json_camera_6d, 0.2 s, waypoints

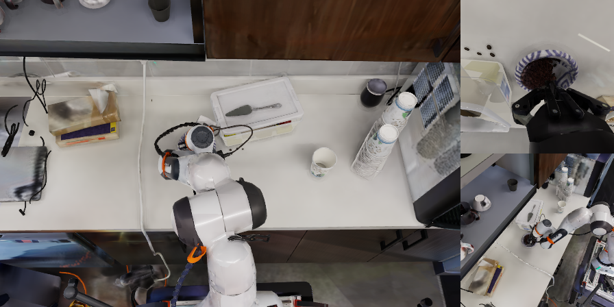R -143 -42 1516, -15 3 99, -94 30 -15, 9. Camera 1384, 0 -45 -89
{"arm": {"position": [-0.143, -0.042, 1.516], "rotation": [0.299, 0.954, 0.015, -0.942, 0.298, -0.153], "gripper": 0.009}}

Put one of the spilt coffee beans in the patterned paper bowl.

{"arm": {"position": [-0.142, -0.039, 1.515], "rotation": [0.300, 0.954, 0.007, -0.942, 0.298, -0.155], "gripper": 0.000}}
